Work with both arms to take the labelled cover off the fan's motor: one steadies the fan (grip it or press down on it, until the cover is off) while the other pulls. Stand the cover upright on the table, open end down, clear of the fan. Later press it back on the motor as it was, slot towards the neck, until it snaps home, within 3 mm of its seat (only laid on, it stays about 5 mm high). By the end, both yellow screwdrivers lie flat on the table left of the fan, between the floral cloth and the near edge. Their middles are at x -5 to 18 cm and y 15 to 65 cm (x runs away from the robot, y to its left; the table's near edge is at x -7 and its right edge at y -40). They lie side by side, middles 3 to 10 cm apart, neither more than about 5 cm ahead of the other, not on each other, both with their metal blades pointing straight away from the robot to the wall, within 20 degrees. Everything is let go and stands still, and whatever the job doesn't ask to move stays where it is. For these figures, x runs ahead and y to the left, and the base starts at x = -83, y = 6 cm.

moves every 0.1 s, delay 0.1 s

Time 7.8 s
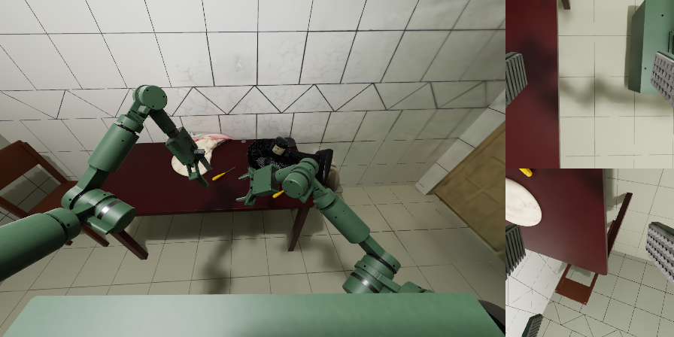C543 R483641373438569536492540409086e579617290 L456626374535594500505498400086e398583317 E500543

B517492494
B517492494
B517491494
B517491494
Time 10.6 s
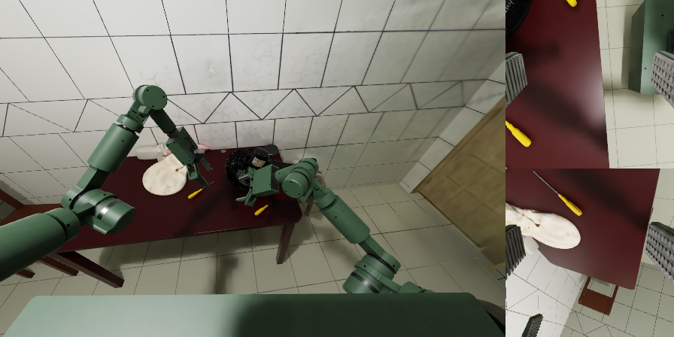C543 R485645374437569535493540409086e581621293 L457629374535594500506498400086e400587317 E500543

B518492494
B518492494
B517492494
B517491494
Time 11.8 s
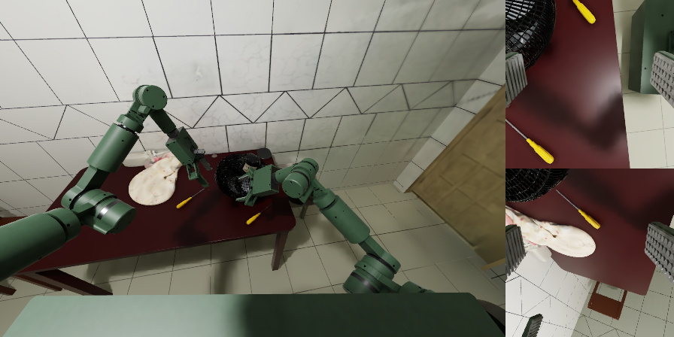C543 R482644372438569536492540409086e578620290 L455628373535594500505498400086e398586316 E500543

B518491494
B518492494
B517492494
B517492494
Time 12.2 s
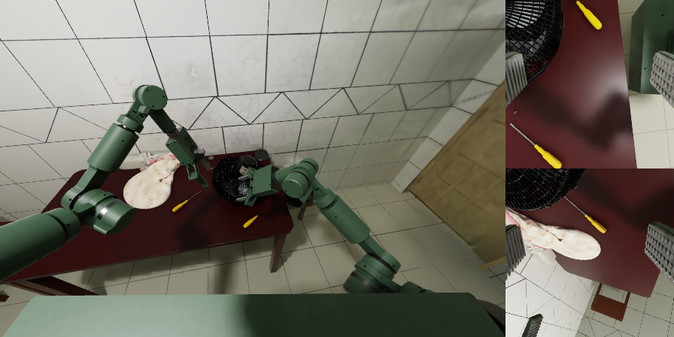C542 R483642373438569536492540409086e579618291 L455626374535594500505498400086e398584317 E500543

B517492494
B517491494
B518491494
B518491494
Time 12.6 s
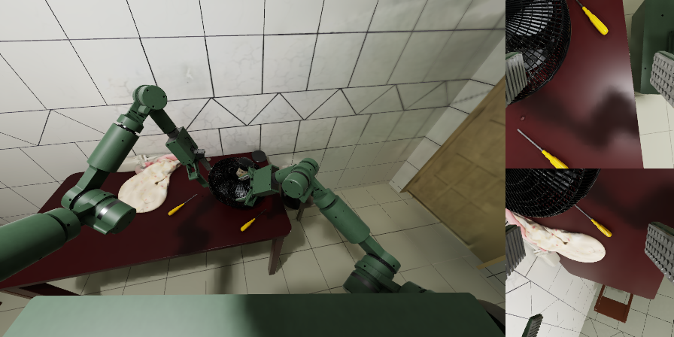C542 R485645372437569535493540409086e582621291 L458630372535594500506498400086e401588315 E500543

B518491494
B517492494
B517492494
B517492494
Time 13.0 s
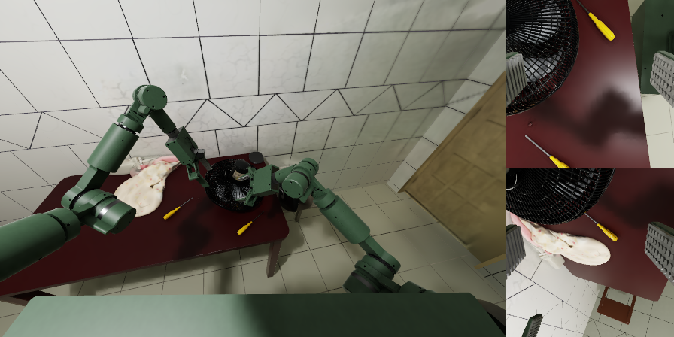C542 R485640373438569536492540409086e581616290 L458625374535594500504498400086e400582317 E500543

B517492495
B517491495
B517491494
B518491494
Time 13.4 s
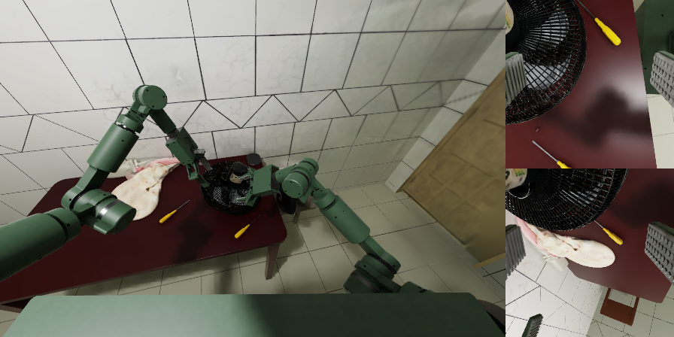C543 R483643372438569536492540409086e579619290 L455628372535594500505498400086e398585315 E500543

B518492494
B518492494
B518492494
B517492494
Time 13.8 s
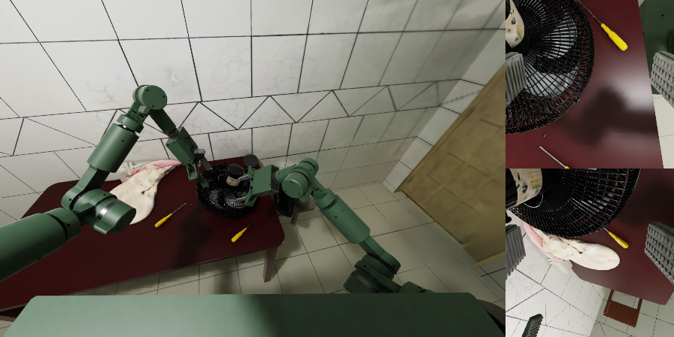C543 R483645371438569536493540409086e579621289 L456630372535594500505498400086e399587314 E500543

B517491494
B517491494
B517491494
B518492494
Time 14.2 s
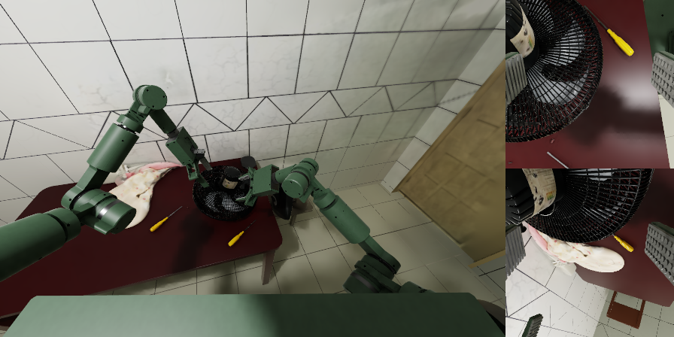C542 R482643371437569536493540409086e579619290 L455627372535594500506498400086e398585315 E500543

B518492494
B518492494
B517492494
B517491494
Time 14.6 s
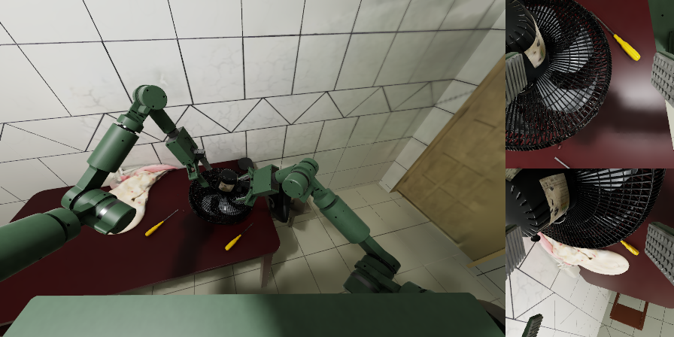C543 R484644373438569536492540409086e580620291 L457628374535594500505498400086e400586317 E500543

B517491494
B517491495
B518492494
B518492494
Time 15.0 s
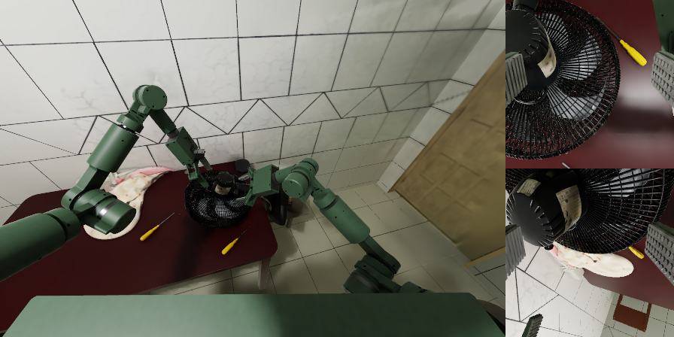C543 R479645373438569536492540409086e575621291 L452629374535594500505498400086e394587317 E500543

B518492494
B517492494
B517492494
B517492494
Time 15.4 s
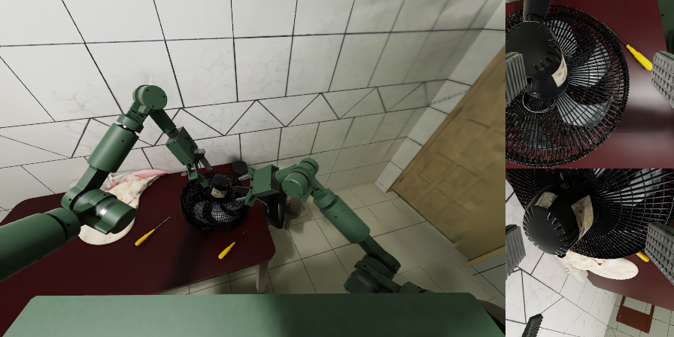C542 R483645369437569535493540409086e579621288 L455630370535594500506498400086e399587312 E500543

B517491494
B518491494
B518491495
B518492494
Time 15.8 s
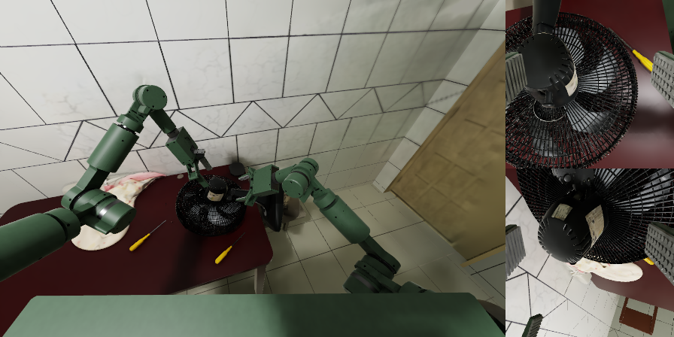C543 R485644373437569536493540409086e582620291 L458628373535594500506498400086e401586316 E500543

B518492494
B517492494
B517492494
B517491494
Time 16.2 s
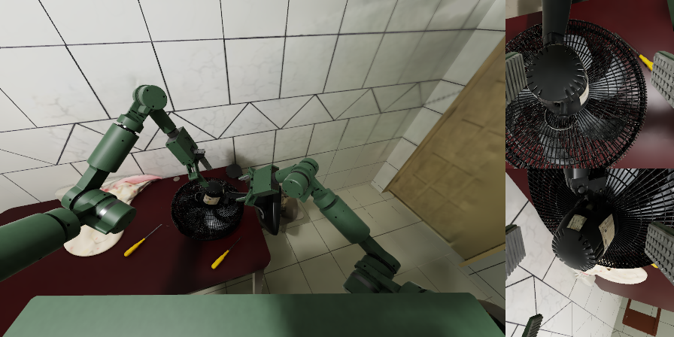C543 R485643372437569536493540409086e581619291 L457628373535594500506498400086e400585316 E500543

B517491494
B518491494
B518492494
B518492494
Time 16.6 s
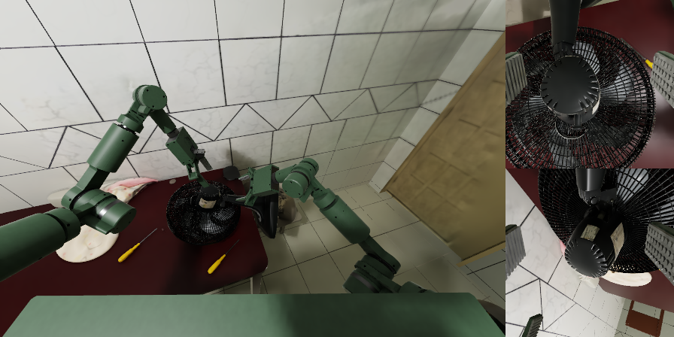C543 R486642372438569536492540409086e582618290 L459626372535594500505498400086e402584315 E500543

B518492494
B517492494
B513494496
B508496498
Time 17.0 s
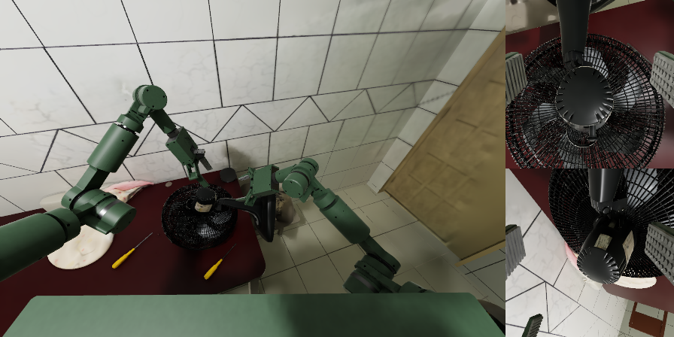C543 R486643372437569535494540409086e583619291 L458627372535594501507498400086e402585313 E500543

hold
hold
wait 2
L495518500e495514496
L486551497500499500500e486538486
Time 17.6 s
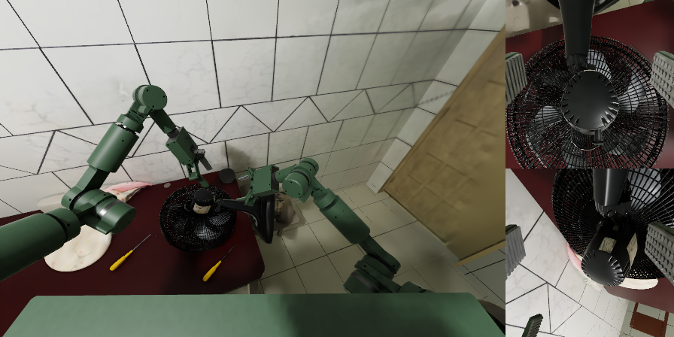C543 R478643368437569535493540409086e575619286 L450631369535593501506498400086e393589310 E500543

L484557494e485542483
L492528495e493520491
L498505498
hold
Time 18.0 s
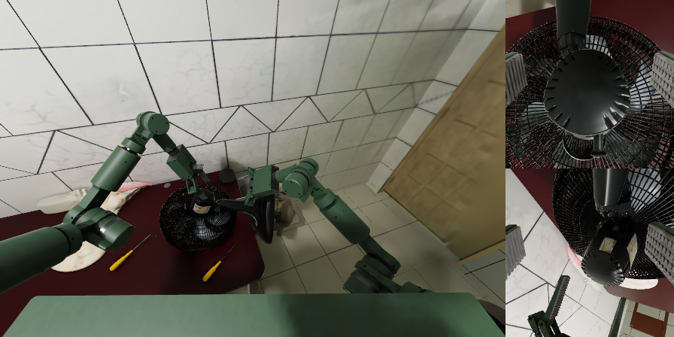C543 R478643368437569535493540409086e575620286 L446645367535594501507498400086e390598306 E500543

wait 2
R499507501e500503497
R497527504503502500500e502511487
R494547503506503500500e504521476
R494556497506501500500e505523471
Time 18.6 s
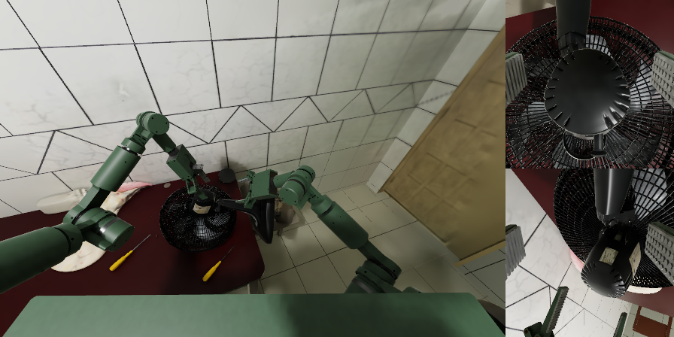C543 R476654370438567541490545411086e576624281 L446645367535594501507498400086e389598306 E500543

R494551491506499500500e504519473
R496533491504499499500e503512481
R499514495e500504493
R500502499
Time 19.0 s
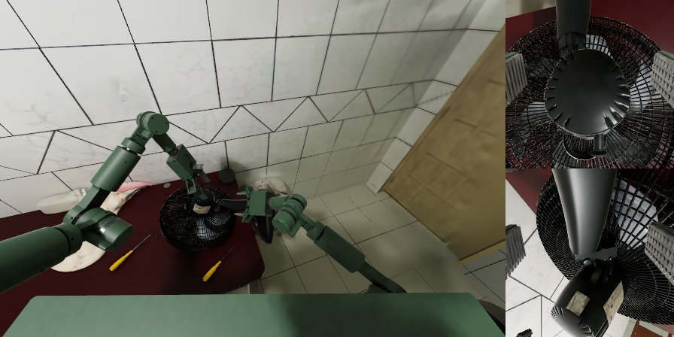C543 R475669367438565544491551414086e577630273 L446645367535594501507498400086e389598306 E500543

hold
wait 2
R496504503
R492507506
R492507506
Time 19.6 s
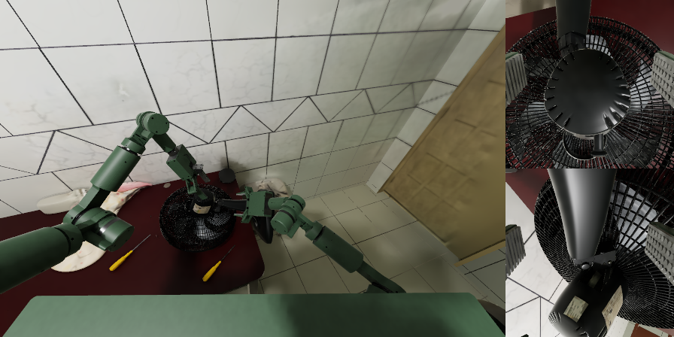C543 R473671368438565544491551414086e576629274 L446645367535594501507498400086e389598306 E500543

R493507506
R495504504
R496504503500500500489
R495506504500500500489
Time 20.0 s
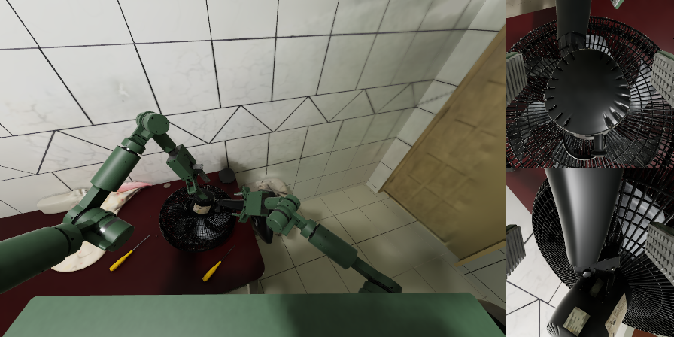C543 R470673370438565544491551414084e573627275 L446645367535594501507498400086e389598306 E500543

R494505504500500500491
R495504503
R496504503
R496504503
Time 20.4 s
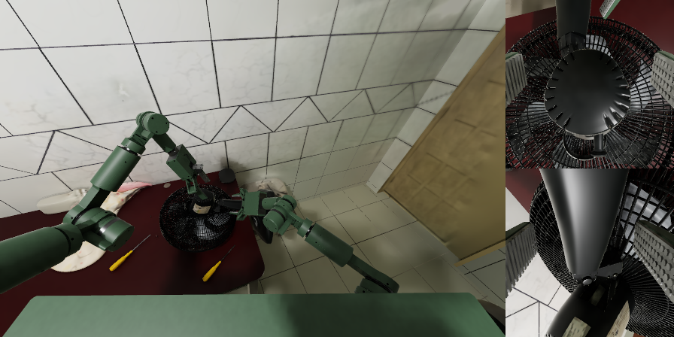C543 R468675372438565544491551414072e572626276 L446645367535594501507498400086e389598306 E500543

R496503502
R497502502
R498502502
R497502502
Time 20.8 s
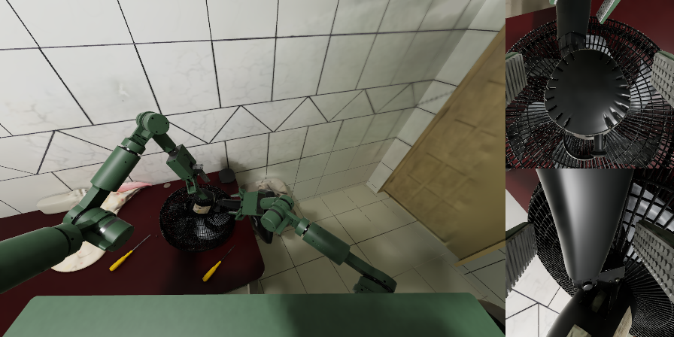C543 R467677373438565544491551414072e570625277 L446645367535594501507498400086e389598306 E500543

R497502502
R498502501
R498502501
R498502501
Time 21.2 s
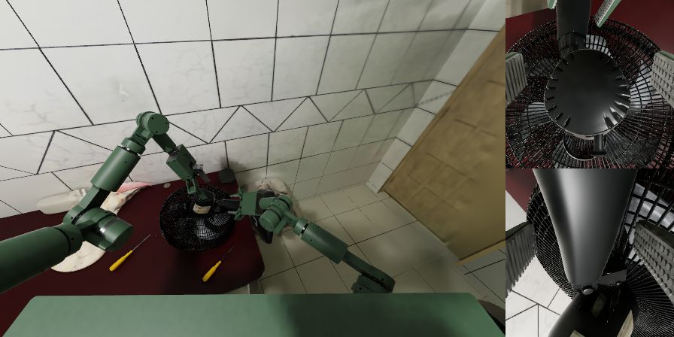C543 R466678374438565544491551414072e570624278 L446645367535594501507498400086e389598306 E500543

R498501501
R498501501e503497505
Re504497505
R501502502
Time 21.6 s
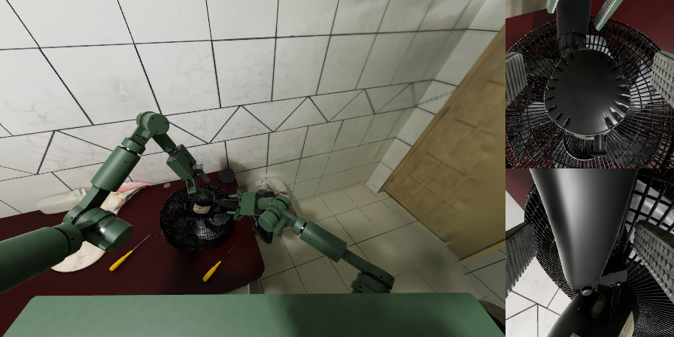C543 R465678374438565544491551414072e569623279 L446645367535594501507498400086e389598306 E500543

R499502501
R498501501
R498501501
R499501501
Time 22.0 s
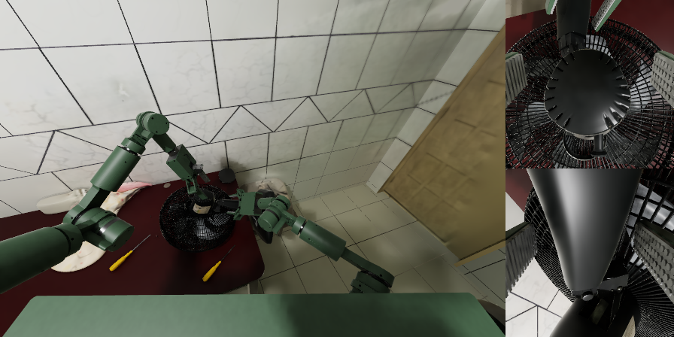C543 R465679374438565544491551414072e569623279 L446645367535594501507498400086e389598306 E500543

R499501501
R498501501
R498501501
R499500501500500500460
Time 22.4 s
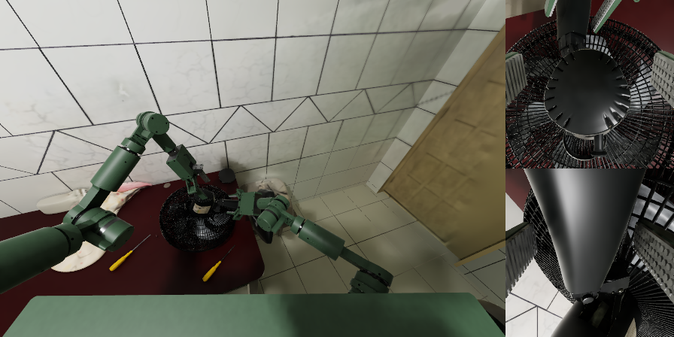C543 R464680375438565544491550414072e569622280 L446645367535594501507498400086e389598306 E500543

R500500500500500500460
R500500500500500500460
R500500500500500500460
R500500500500500500460
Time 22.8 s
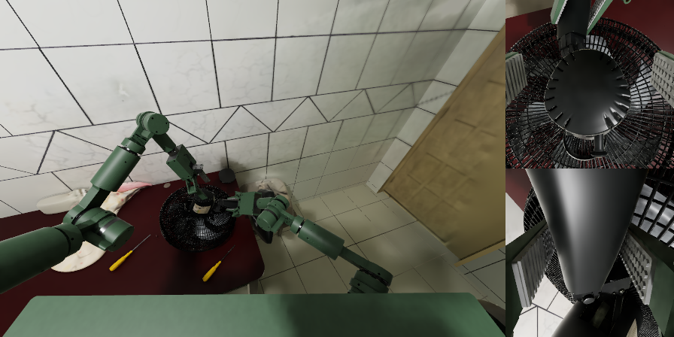C543 R464679375438565544491551414047e568622280 L446645367535594501507498400086e389598306 E500543

R500500500500500500460
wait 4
L498505500
L495511500
L494513499
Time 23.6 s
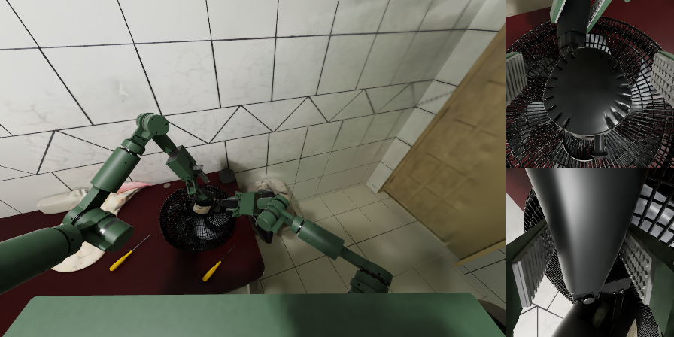C543 R464679375438564544491551414047e568622280 L444648367535594501507498400086e389600305 E500543

L495512499
L495512499
L494512499
L497507500
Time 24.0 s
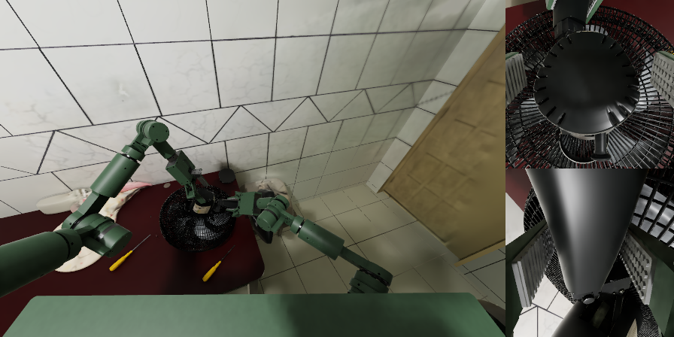C543 R464679375438564544491551414047e568622280 L442653367535594501507498400086e387602304 E500543

L498505500
L496507499
L496507499
L497506500
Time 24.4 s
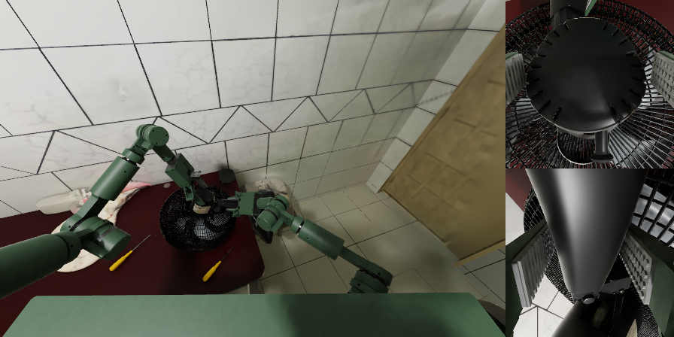C543 R464679375438564544491551414047e568622280 L441656367535594500507498400086e386604303 E500543

L499503500500499500474
L500501500500499500474
L500500500500500500482
L500500500500500500482
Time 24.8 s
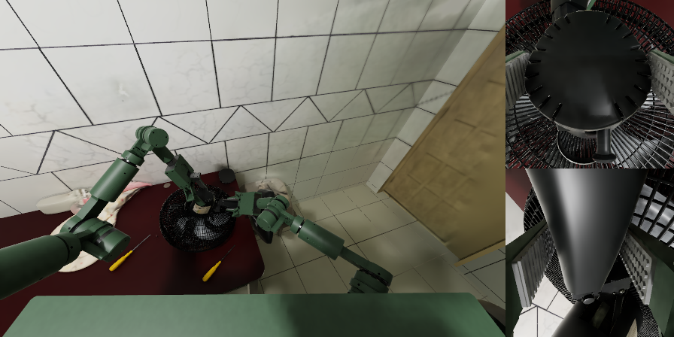C543 R464680375438565544491551414047e568622280 L441656367535594501507498400080e386604302 E500543

L500500500500500500482
L501499499
L502497500
L503493500
L504490500
L505489501
L506488501
L506487501
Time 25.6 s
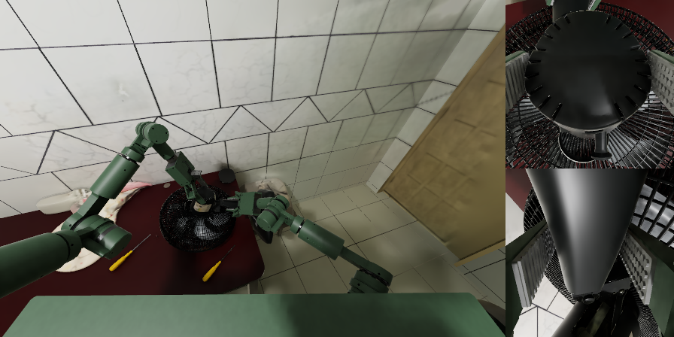C543 R464680375438565544491551414047e568622280 L443651367535594501507498400080e387602304 E500543

L506487501
L504489501
L504489501
L506488501
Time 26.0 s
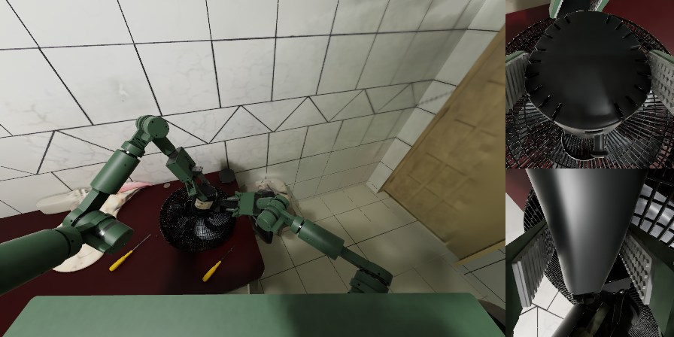C543 R464680375438565544491551414047e568622280 L445646367535594501507498400080e389599306 E500543

L506487501
L506487501
L506487501
L505487501
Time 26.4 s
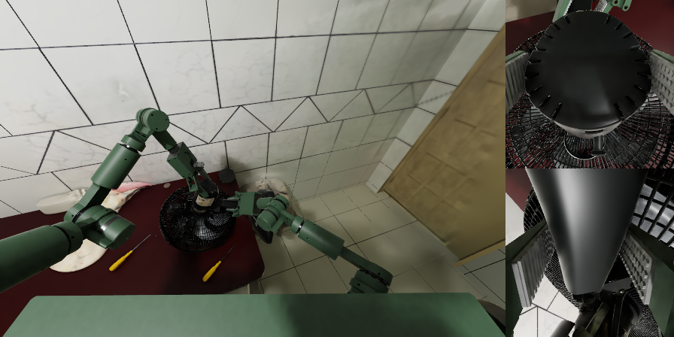C543 R464680375438565544491551414047e568622280 L448641367535594501507498400080e391596307 E500543

L505487501
L505489501
L505489501
L505488501
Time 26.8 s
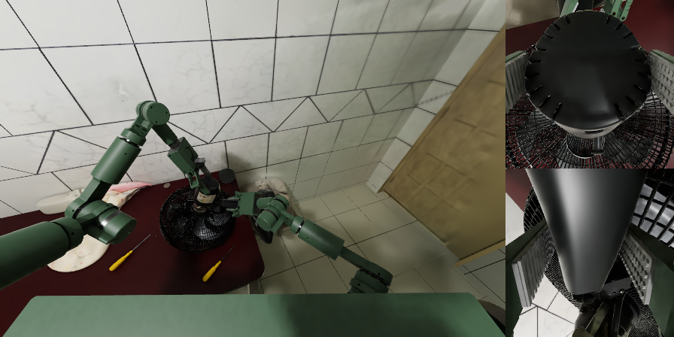C543 R464680375438565544491551414047e568622280 L450636368535594501507498400080e393592309 E500543

L506487501
L506487501
L506487501
L506487501
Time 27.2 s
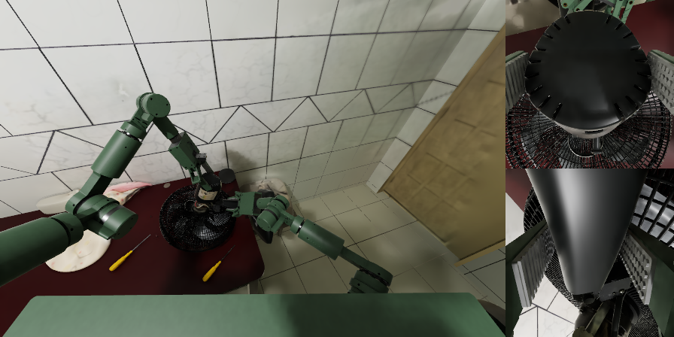C543 R464680375438565544491551414047e568622280 L452631368535594501507498400080e395589310 E500543

L505488501
L502494500
hold
hold
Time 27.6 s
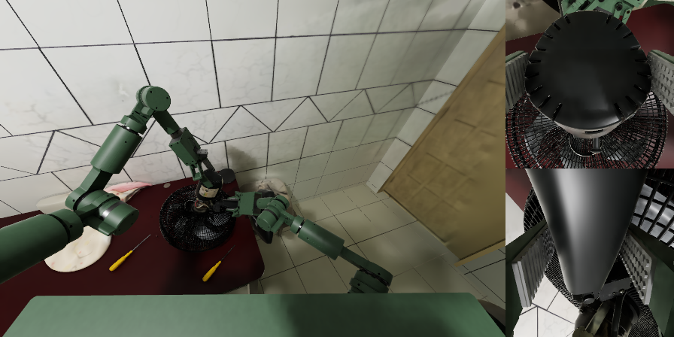C543 R464680375438565544491551414047e568622280 L453628368535594501507498400080e395587310 E500543

hold
L498497501500498498490e498502499
L492489504501494494490e493509497
L481481508501489489490e488516494
L467475511502484486490e484522490
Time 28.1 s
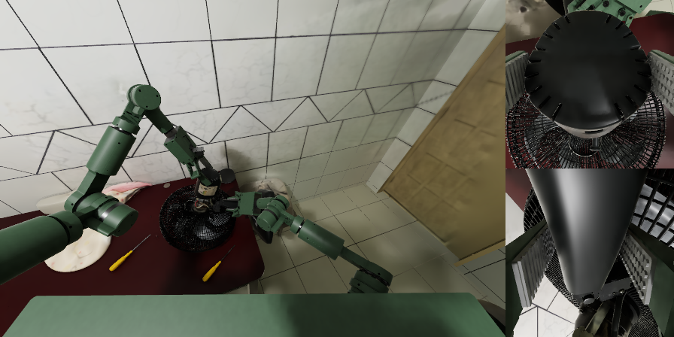C543 R464680375438565544491551414047e568622280 L449623370544590506517498401080e392591309 E500543

L453473512504480485490e481526487
L441476510504477485490e481527485
L434480507504476487490e482525484
L435485502503477489490e484521485
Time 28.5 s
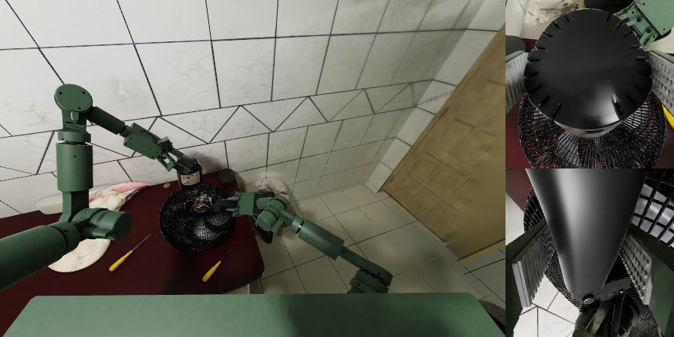C543 R464680375438565544491551414047e568622280 L424612374557577529549497413080e385601303 E500543

L447490498502482492490e488516488
L467494498502489496490e493509492
L488499499501496499490e498504497
hold
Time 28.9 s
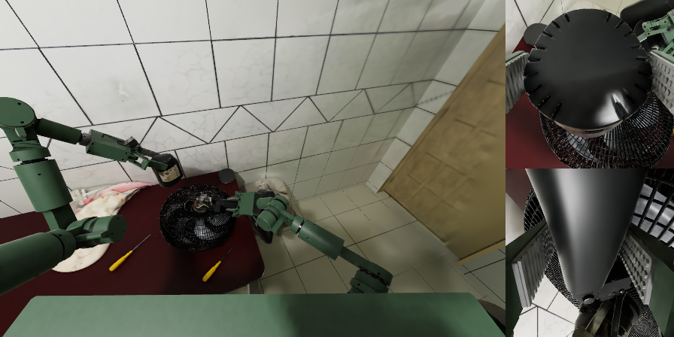C543 R464680375438565544491551414047e568622280 L409609373556572541563495423080e381606299 E500543

hold
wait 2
L498503504500498499490e502503498
L490513514500491496490e506511493
L477528524500483494490e510522485
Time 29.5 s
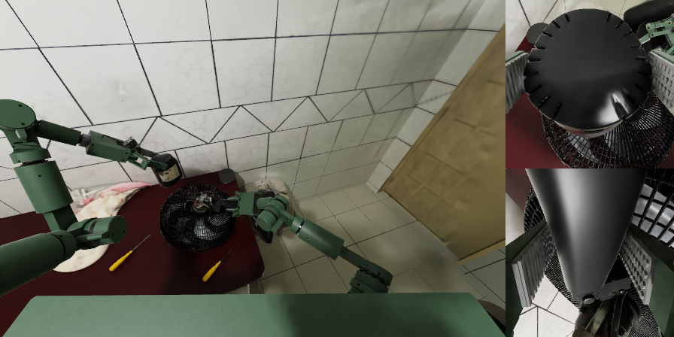C543 R464680375438564544491551414047e568622280 L407611376555570545568493427080e383610297 E500543

L461545527499477493490e514529478
L443563523498472494490e517533472
L425580511496469497490e520534466
L414592491493468501490e521533463
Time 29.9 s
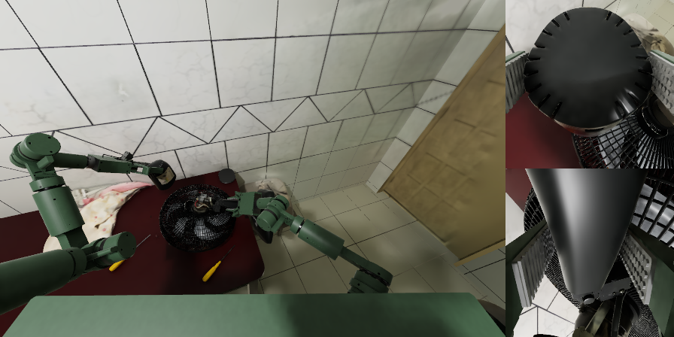C543 R464680375438564544491551414047e568622280 L381637387537567564591486462080e390622286 E500543

L409596470491469505490e521530460
L414592451490473508490e520525461
L426578442490478510490e518519465
L445558447491484508490e514513473
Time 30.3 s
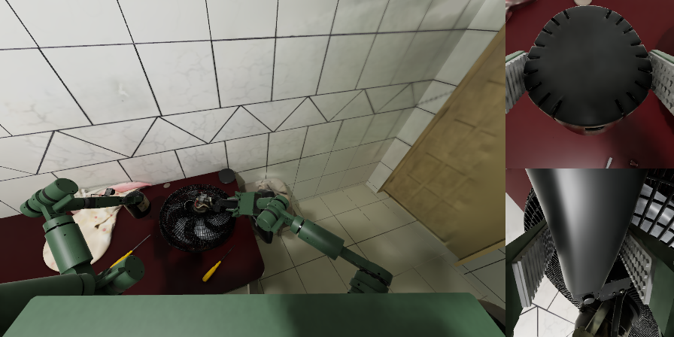C543 R464680375438564544491551414047e568622280 L343676368500578563600496505080e398632272 E500543

L470533465494491505490e508507484
L490511487498497502490e503502494
L499502498
hold
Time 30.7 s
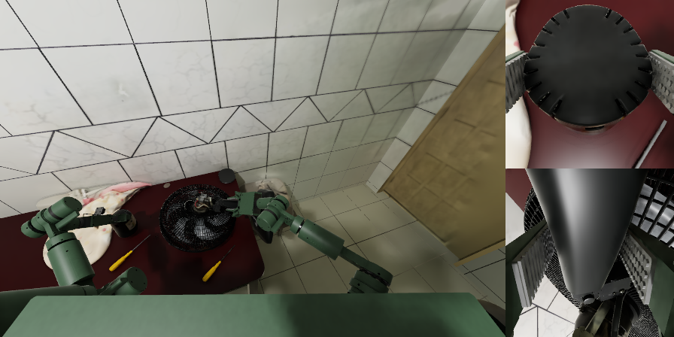C543 R464680375438564544491551414047e568622280 L335685359492581558599500514080e401635266 E500543

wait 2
L500505500
L500511499
L501513497499501499490
L501512498
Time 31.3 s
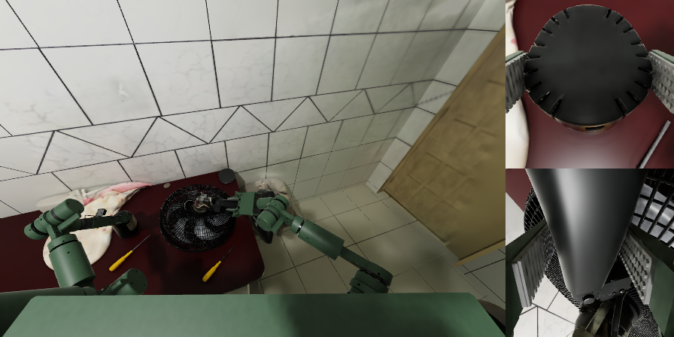C543 R464680375438564544491551414047e568622280 L336689359493581558599500513080e401636265 E500543

L499511500
L500508500
L500505499
L500502499500500500514
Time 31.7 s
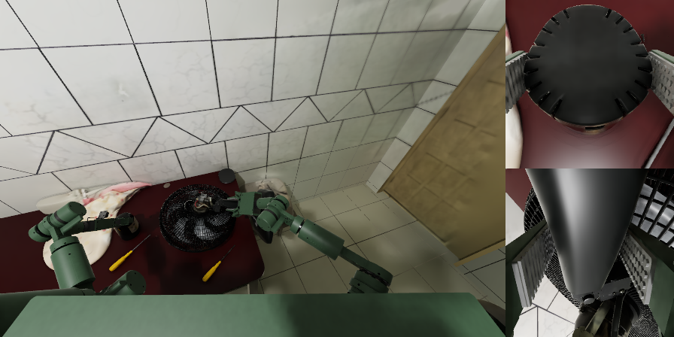C543 R464680375438564544491551414047e568622280 L335692359493581558599500513080e400636264 E500543

L500501500500500500507
L500501500500500500506
hold
hold
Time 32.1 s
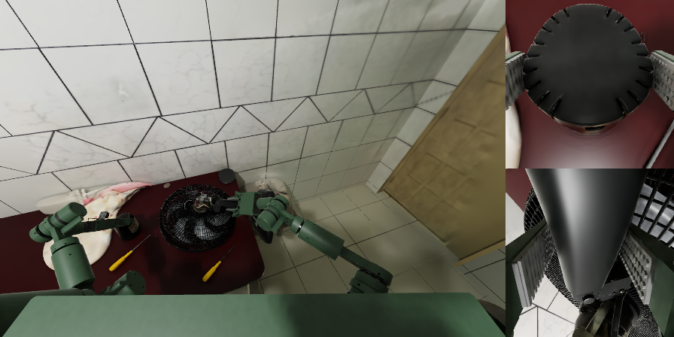C543 R464680375438564544491551414047e568622280 L335692359493581558599500513083e400636264 E500543

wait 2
L500494500
L500487500
L500485500
L500486500
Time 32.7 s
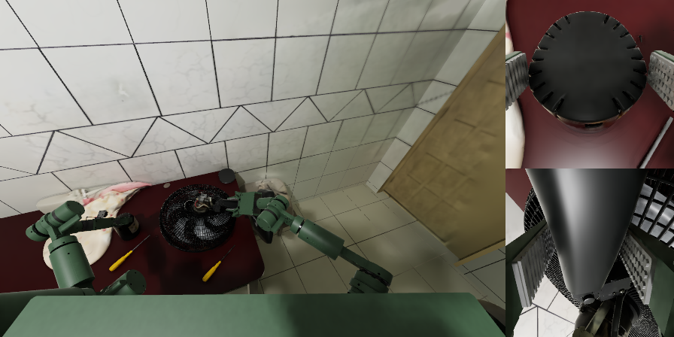C543 R464680375438564544491551414047e568622280 L335688358493581558599500512083e400636265 E500543

L500489501
L499489501500500500462
L499487501500500500462
L500485501501500500471
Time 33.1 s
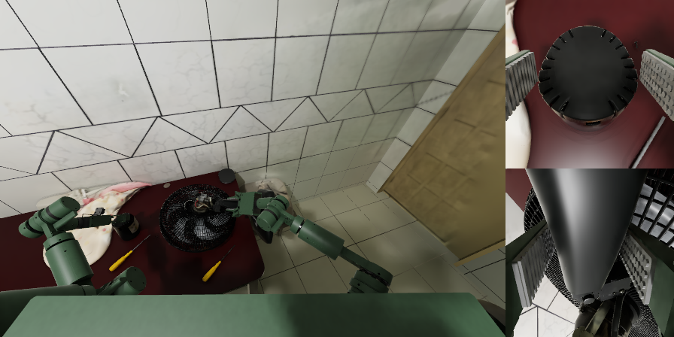C543 R464680375438564544491551414047e568622280 L335682358493581558599500512047e400635267 E500543

L500488501501500500491
L500495501500499500507
hold
hold
